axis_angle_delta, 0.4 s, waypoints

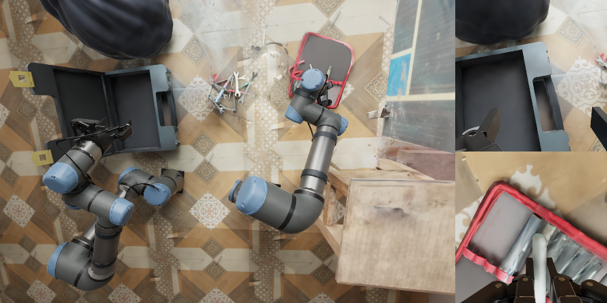R 575 -436 78, -4 -34 -94, -41 87 -29, 13. L 376 347 419, 48 1 -87, 2 -100 -1, 88. Camera 470 -143 1175, -21 9 -97, 10 -99 -12

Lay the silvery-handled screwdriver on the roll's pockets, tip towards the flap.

right position: -0.1 -0.1 -1.1; rotation: -0.05 -0.34 -0.94 31.0; gripper: 0.0
